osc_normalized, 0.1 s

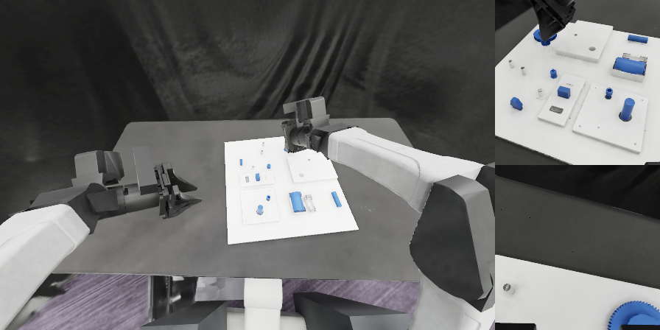R 546 -109 53, 70 19 -69, 25 -97 -1, 13. L 344 182 130, 37 -82 -43, -91 -41 0, 35. Camera 157 37 547, 54 1 -84, -4 -100 -4

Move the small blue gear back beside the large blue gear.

[0.001, -0.002, -0.029, -0.008, 0.008, 0.003, 1.00, 0.000, 0.000, 0.000, 0.000, 0.000, 0.000, 0.06]
